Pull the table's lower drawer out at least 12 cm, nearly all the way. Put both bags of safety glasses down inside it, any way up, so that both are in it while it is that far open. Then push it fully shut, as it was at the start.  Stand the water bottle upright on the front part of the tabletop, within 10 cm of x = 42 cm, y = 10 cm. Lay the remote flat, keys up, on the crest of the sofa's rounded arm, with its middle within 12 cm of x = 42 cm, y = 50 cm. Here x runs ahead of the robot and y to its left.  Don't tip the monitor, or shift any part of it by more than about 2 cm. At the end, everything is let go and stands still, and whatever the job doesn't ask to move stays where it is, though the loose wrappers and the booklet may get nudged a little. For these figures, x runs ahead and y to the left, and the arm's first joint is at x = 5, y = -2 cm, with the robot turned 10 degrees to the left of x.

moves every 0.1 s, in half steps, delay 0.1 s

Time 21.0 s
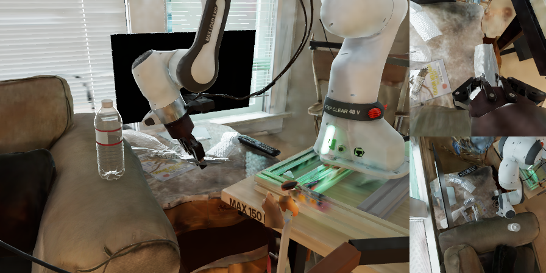C521 R502611471542590513543493410029e537454484

R575602423515502499490
R564626443516502502490
R549644474517502506490e416604464
R535654498517502508490e418618463
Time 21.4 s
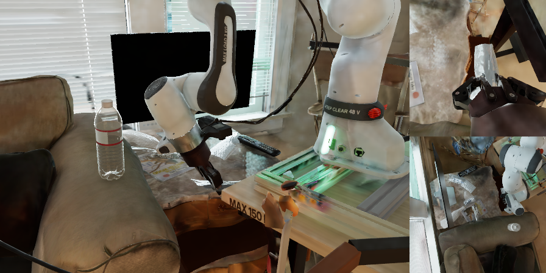C521 R515627456543589518543497410029e527464479

R523658517519502508490
R514658528518500510490
R515656532518500512490
R521654534516498512490
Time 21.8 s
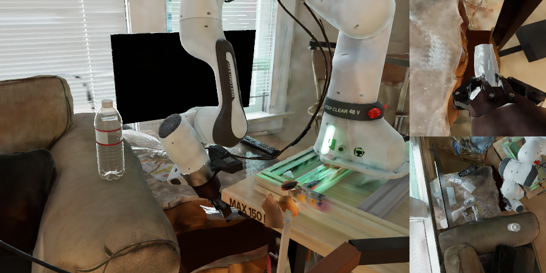C521 R519647457541588522543503410029e518480475

R539636538511496515490
R552620543507494516490
R567594546502492517490
R575574550498492516490
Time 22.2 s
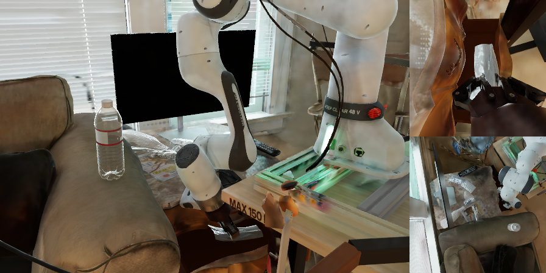C521 R527668462535590526545508411029e513498473

R567558546497494514490
R557550540497496512490
R536542531500498510490e500544492
R522536521500498508490e500538490
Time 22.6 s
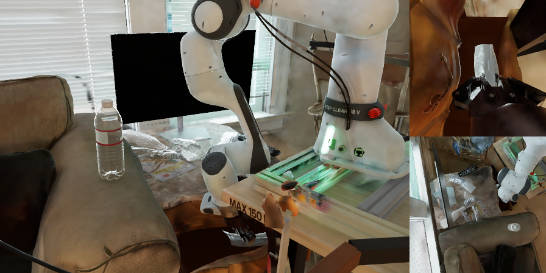C521 R537677467529592525547509412029e514507473

R509522514
R502512511
R500502510
R500498510
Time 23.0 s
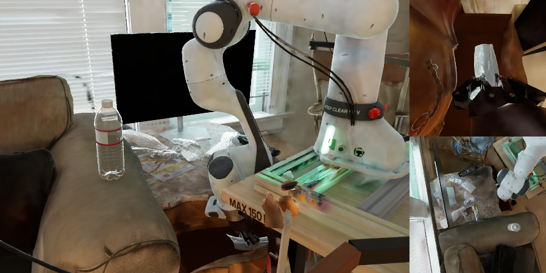C521 R538680468528593524547509412029e514510473

R500498510503500503524
R500498510503500503524
R500498510503500503524
R501498506502500502516
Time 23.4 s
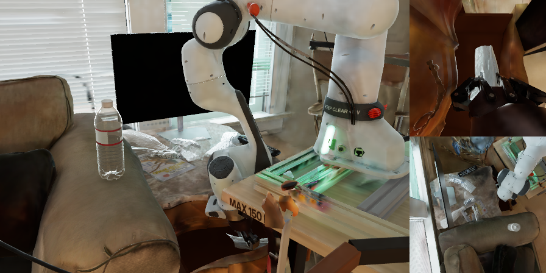C521 R538680469527593525547510413047e514510472

R502498502500500500506
hold
hold
hold
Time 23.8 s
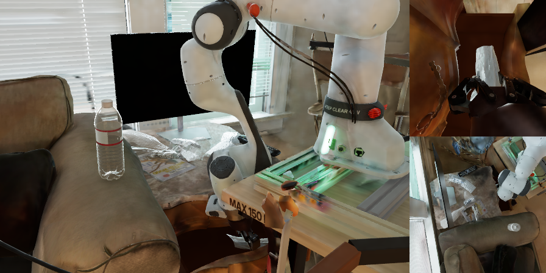C521 R538680469527593526547510413053e513510471

hold
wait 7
R487478493
R473460486499500496500
R449434472499500494500
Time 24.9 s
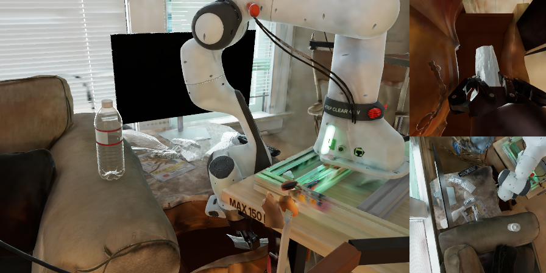C521 R538680469527593525547510412053e513510471

R431412462500500490500
R417388450502500490500
R415372450505502487500
R439340463506508491500
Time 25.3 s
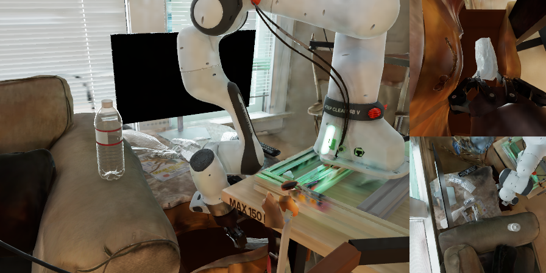C521 R524670461532592522544506410053e513498470

R464316479503514495500
R484298498500520498500
R495288511498524500500
R492290533500532502500
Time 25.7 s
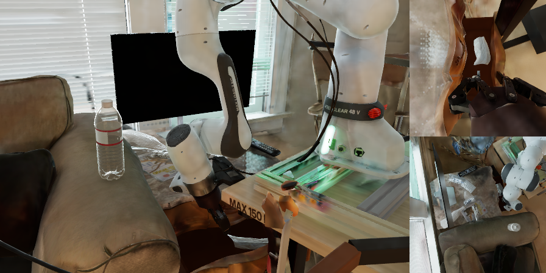C521 R515647457534592518535505406053e518478472

R485294548503538505500
R472312576506550508508
R464328594508558510508
R455354617510566510511
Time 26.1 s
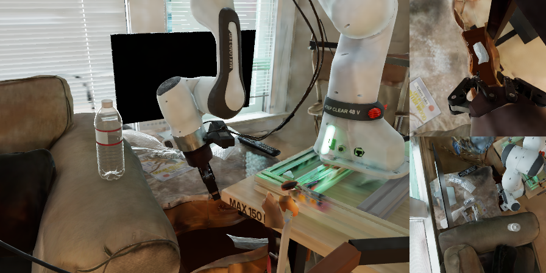C521 R508622465533594509509506401061e532457479

R450376628510570510505
R450400638508570510508
R445418643506568510500
R443440649500564510506
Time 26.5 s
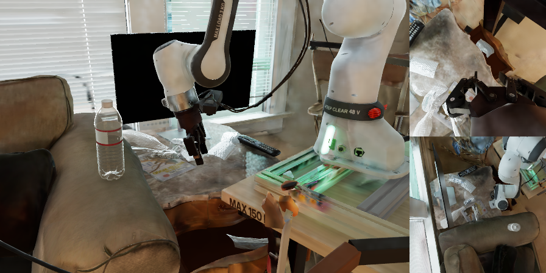C521 R499607487527596500471508405071e545446483

R443458653496558509500e529510542
R448478656492552508500e518530555
R451498659488546508500
R451516659486542507500
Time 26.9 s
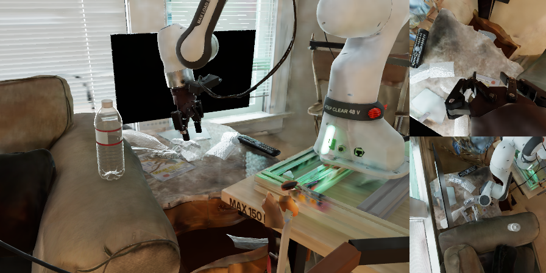C521 R491600512518598492444504417072e551448490

R453530662482538508500
R452538655482536508500
R452538649482534508500
R457534617483528504500
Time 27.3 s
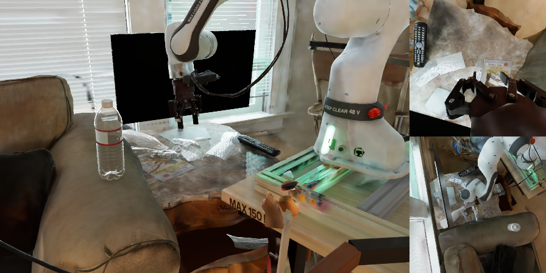C521 R487603537510598483428495430072e553457500

R459528589485520503500
R467522548489512502500
R474514517492506500500
R482508496492502498500
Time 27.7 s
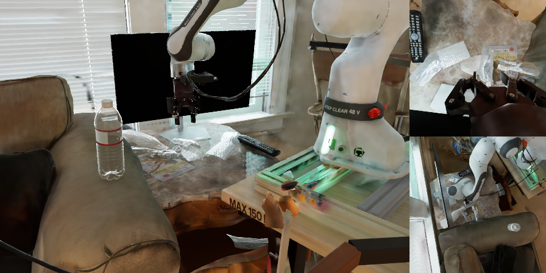C521 R483606549505598479423490437072e553466507

R490504490493500496500
R492500488495500497500
R494500488495500497500
R494500490
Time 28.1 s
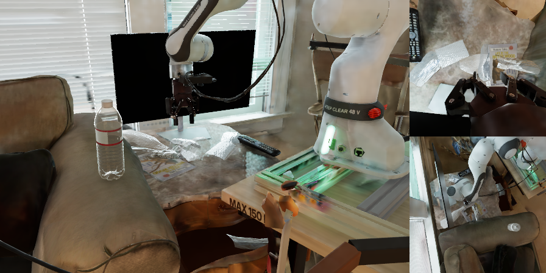C521 R482606548505597477423489438072e553467508

R497502493
hold
hold
hold
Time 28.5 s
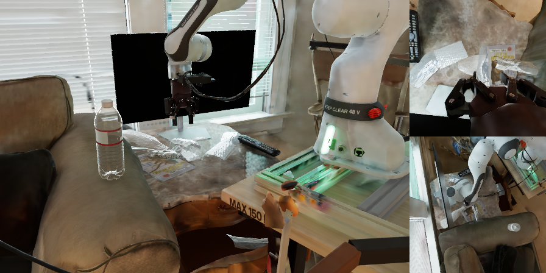C521 R482606548506597475423489438072e552468508

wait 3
R502522492500504498500
R502546484500506498500
R502578474500508498500
R501602469502510500500
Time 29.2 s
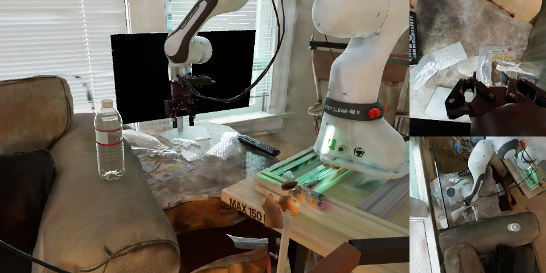C521 R482610545506596474421488439072e552471509

R501602476504508501500
R504592482506504501500
R503558497506502499500
R501528506508502500500
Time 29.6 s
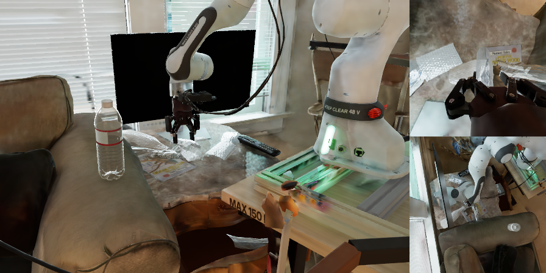C521 R482624540505596472420487442072e550477510

R497508514508500500500
R498500516508500500500
R499502512508500500460
R502502511507500497460
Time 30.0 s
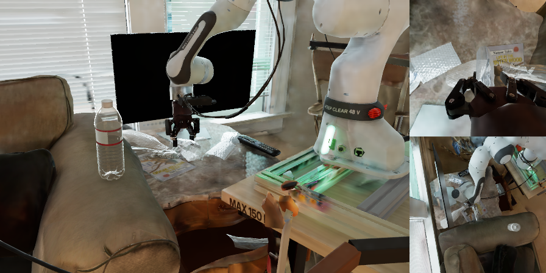C521 R482625541504596473419487443069e549479510

R505502507507498497460
R505502505505498497460
R503500503504498499460
R503498503502500500461
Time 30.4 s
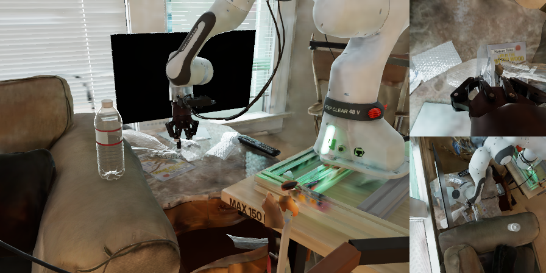C521 R482625542505597475419489442029e548479510

R504498501500500500471
R506498499500500500474
R504498499500500500474
R505498497500500500474
R505498497
R505498497
R505498497
R503498497
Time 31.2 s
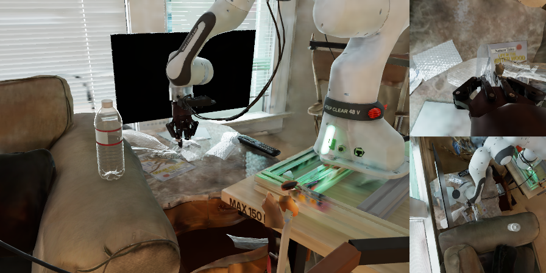C521 R482625542505597476419490442026e548478510

R503472495
R503448495
R504410493
R505378489
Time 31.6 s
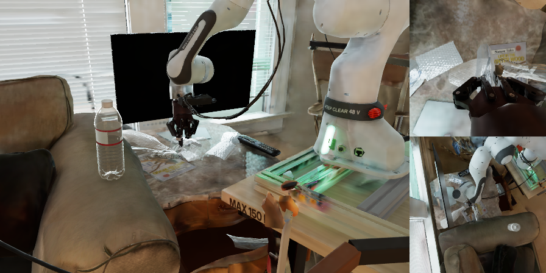C521 R482622542505597477419490442026e549474509

R506372483
R509378479
R509416479494500499490
R505452479492502500490
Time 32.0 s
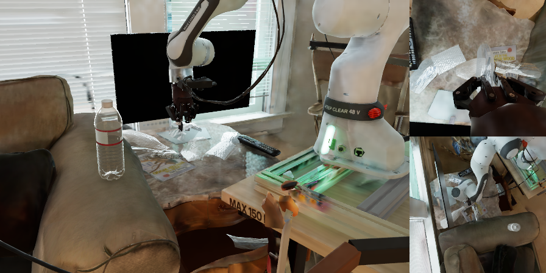C521 R483605543506598479420492441026e552464506

R501478480491502502490
R496492481491502502490
R493494486491502502490
R488492489491502504490
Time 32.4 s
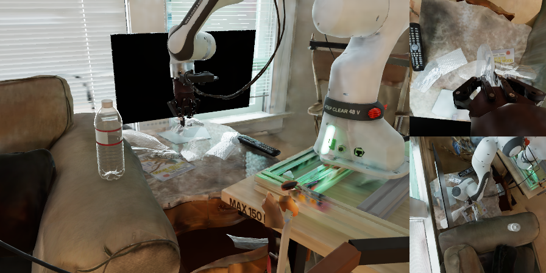C521 R485604541507597479420492441026e554461504

R489490493493502503490
R492492498
R494496501
R495498503
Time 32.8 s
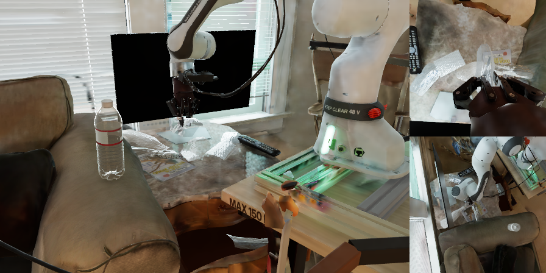C521 R484603540505597476419490442026e554461505

R497500503
R497500503
hold
hold
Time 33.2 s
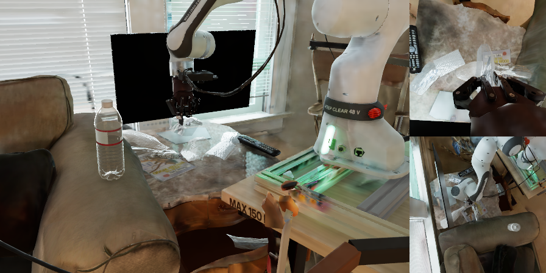C521 R483602540505597476419490442026e554461505

R500504500
R500504500
R500504500
R500504500
R500504500
R500504500
R500504500
R500504500
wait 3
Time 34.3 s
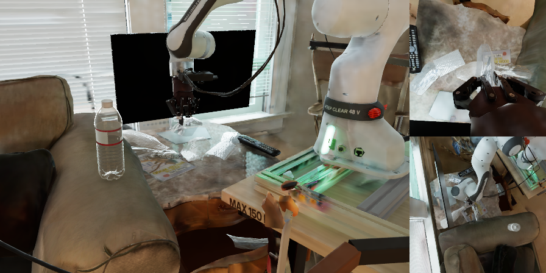C521 R483602540505597475419490442026e554461505

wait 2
R504500484500488498490
R510498467503476495490
R519498437505454489490
R530494413507438485490
R540488396508428481490
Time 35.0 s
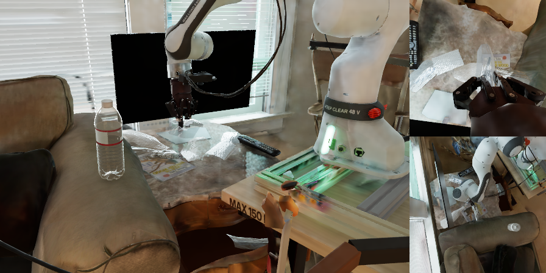C521 R483604535510597476428491432026e552461503

R547480392511422480490
R552474389511420480490
R556472388510418482490
R561478378512418482490
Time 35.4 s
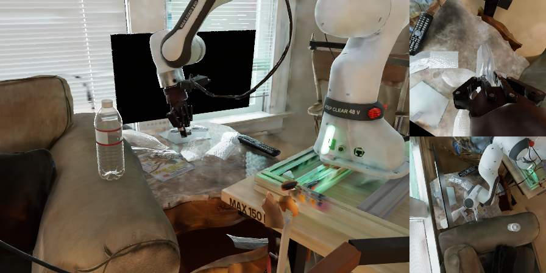C521 R487605517527595487462498407026e546457496

R564484373512416484490
R567496361513420489490
R564504355510424494490
R561518352508434500490
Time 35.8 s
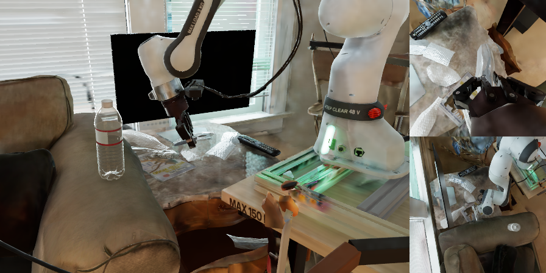C521 R495607496538593504503503400026e541452487

R559526351509444504490e474470426
R556536355508456510490e467482429
R553544358508462512490
R548560371505468513490
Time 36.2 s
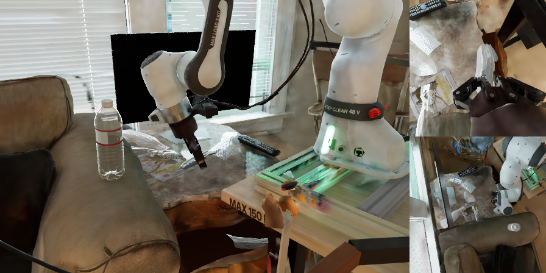C521 R503615473534593515529505405026e535452478

R542578380503470515490
R530606406501478515490
R521628427497484514490
R508644455495490511490
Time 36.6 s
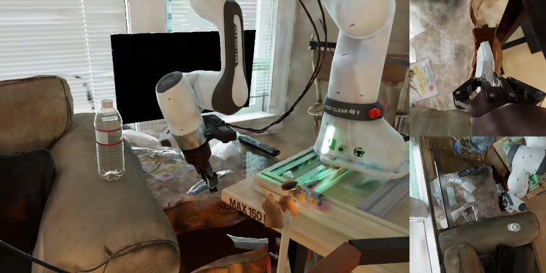C521 R509627458527594522543509410026e525460470

R496654474495492511490
R487658487495496513490
R484656488495498513490
R482648488495500513490
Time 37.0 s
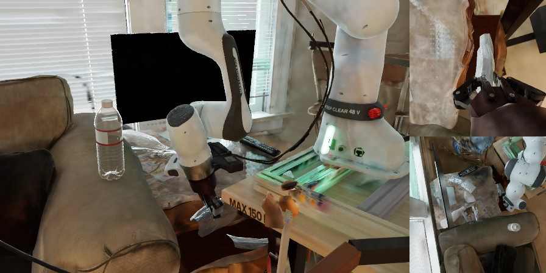C521 R509648457522595523546511412026e516477467

R481642485495502513490
R479632483495504513490
R480626481495504511490
R484612482495504511490
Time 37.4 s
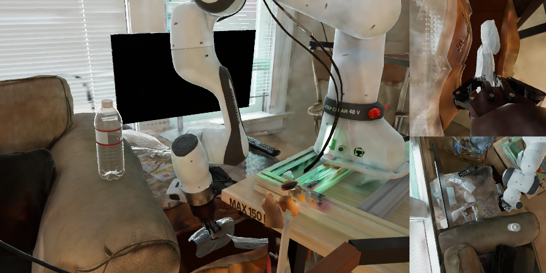C521 R508666458519595523545513411026e511495466

R486598480496504509490
R490576481494504509490
R492560482494502507490
R494538482494502507490
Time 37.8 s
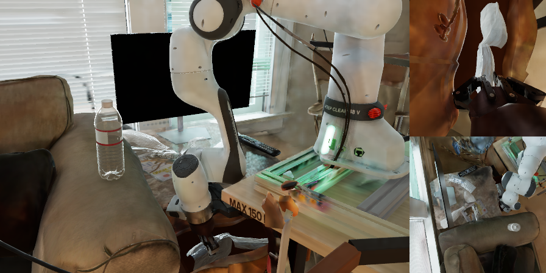C521 R506678458518596524544514411026e511506465

R496520481495502505490
R498510481493502505490
R501506480493502505490
R503506480493502503529e498506489
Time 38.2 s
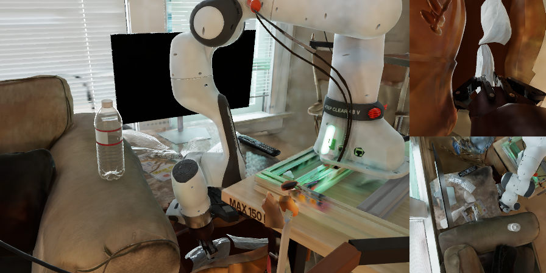C521 R505680458517596523543514411026e511509465

R507506479493502503529e498506489
R506506481495502503529
R505504487498500502520
R501500494500500502510
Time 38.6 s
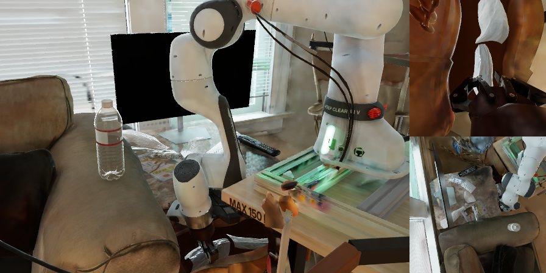C521 R506681455516597521543512410053e511510464

hold
R497496503
R499496504
R499496504
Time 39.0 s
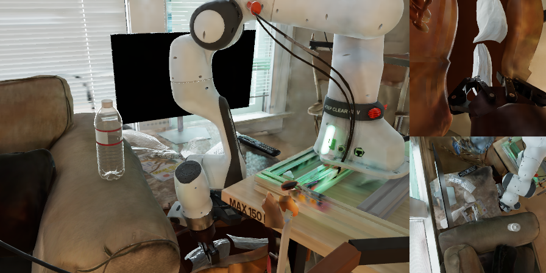C521 R506682455515597521542513410055e511511463

R500496502
R500496500
R500496500
R500496500
R500496500
R500496500
R500496500
R500496500
R500496500
R500496500
hold
hold
R502498498
R504498499
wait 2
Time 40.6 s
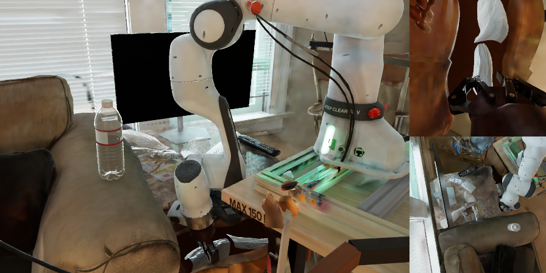C521 R506681455515597521542513410055e511510463

hold
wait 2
R496474501
R496450501
R495416497498496500500
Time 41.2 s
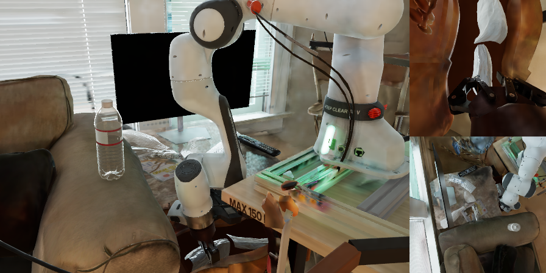C521 R506680455515597521543513410055e511507463

R494392492497494497500
R507406459487470495482
R523428427476446490482
R534462397464432494465
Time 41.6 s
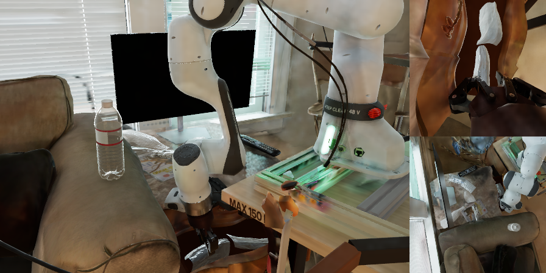C521 R505667451514598517552508415041e510498463

R535490381456428496475
R523516382454440502468
R509534389455452508478
R497560423467478509487
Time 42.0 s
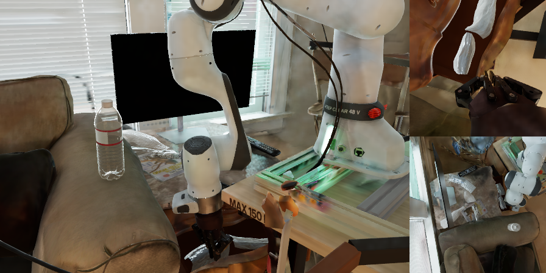C521 R511664433511599500577492436003e510497462

R488582452480504508500
R480582487490518506500
R473574510499524506500
R467554527505526507500
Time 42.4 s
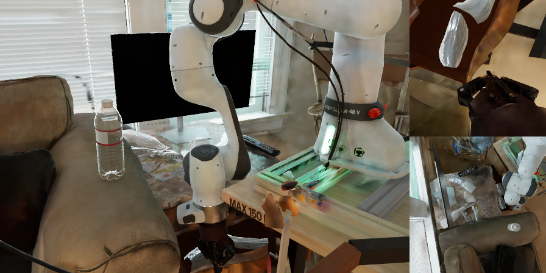C521 R511671429509599494576489436000e511504466

R461538536508526508500e519536550
R461526538512544509500
R458524550517562508500
R458522556519578506500
